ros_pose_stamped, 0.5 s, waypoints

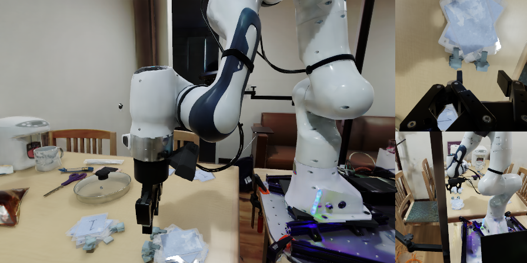R 429 220 104, 8 -3 -100, -12 99 -4, 57. Camera 257 609 417, 16 -96 -23, -99 -16 1
pose: {position: {x: 0.4288, y: 0.2203, z: 0.1036}, orientation: {x: -0.061, y: 0.997, z: -0.019, w: 0.037}}
gripper: {position: 0.0566}

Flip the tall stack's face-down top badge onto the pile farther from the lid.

pose: {position: {x: 0.4359, y: 0.2319, z: 0.0596}, orientation: {x: -0.014, y: 0.998, z: -0.009, w: 0.066}}
gripper: {position: 0.0332}
